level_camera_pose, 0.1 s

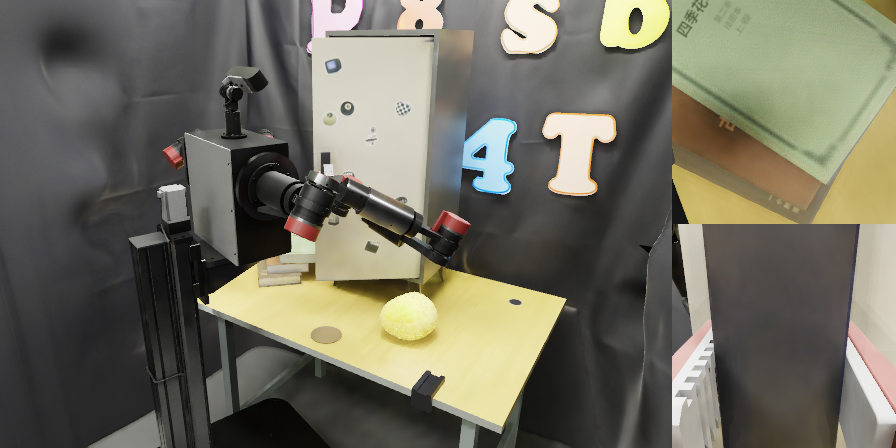R -33 387 1502, -14 -6 99, 99 1 14, 30. L -184 599 1872, 26 95 20, 61 0 -80, 70. Camera 902, 0 34 94, 100 0 0
R492597625486494599599501514030 L454650718526595520561500420070

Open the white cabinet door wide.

R493597622484494598599501517018 L454650718526594520561500420070
